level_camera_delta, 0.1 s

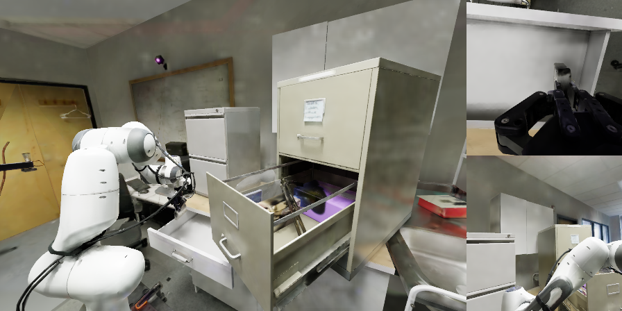R -366 556 930, -4 100 3, -90 -5 43, 15. Camera 638, -1 24 97, 100 5 0

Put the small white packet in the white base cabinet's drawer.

R489581520498500507485
